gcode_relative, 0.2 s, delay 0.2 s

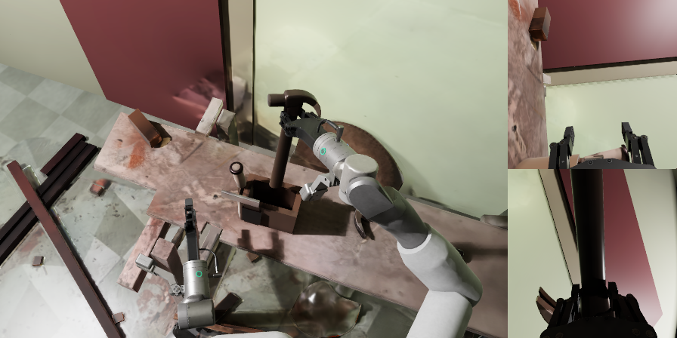R 595 -104 386, 84 35 -41, -28 93 22, 36. L 475 143 168, 100 9 2, -1 -1 100, 61. Camera 48 10 1171, 47 -3 -88, -4 -100 1

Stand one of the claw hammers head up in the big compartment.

T1 G91 G1 X-2.4 Y15.0 Z-4.1 A-1.4 B-0.4 C0.7 S0.0
T2 G91 G1 X0.0 Y0.0 Z0.0 A0.0 B0.0 C0.0 S61.5
